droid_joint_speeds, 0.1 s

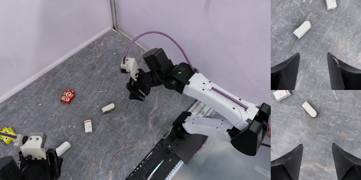R joints 1 52 48 -40 -24 -19, 251 -239 182, 64 42 -64, 52 -85 -3, 54. L joints -25 65 52 -32 16 13, 260 139 168, 49 -54 -68, -72 -70 4, 50. Camera -1 8 805, 34 -36 -87, -72 -70 1

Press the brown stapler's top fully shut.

[0.04, 0.03, 0.09, -0.09, 0.10, 0.05, 0.35, 0.34, -0.30, -0.01, -0.29, -0.05, -0.02, 0.40]
